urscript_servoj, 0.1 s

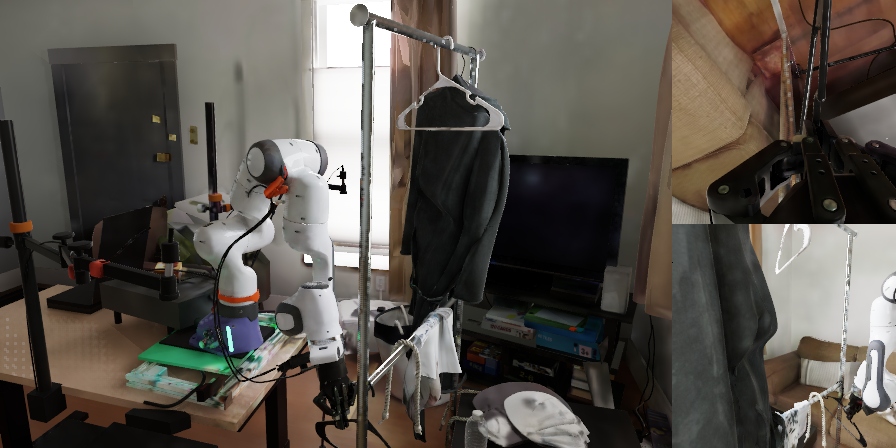R joints -21 30 -6 -155 -4 203 9, 394 -196 273, 26 -15 -95, 51 86 0, 7. Camera 730 -1199 1017, -32 92 -23, 94 33 0
servoj([-0.3589, 0.5242, -0.0982, -2.7132, -0.0653, 3.5476, 0.1496])
rq_move(234)

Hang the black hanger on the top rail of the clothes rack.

servoj([-0.2767, 0.3115, -0.1153, -2.8099, -0.0244, 3.3886, 0.1647])
rq_move(255)
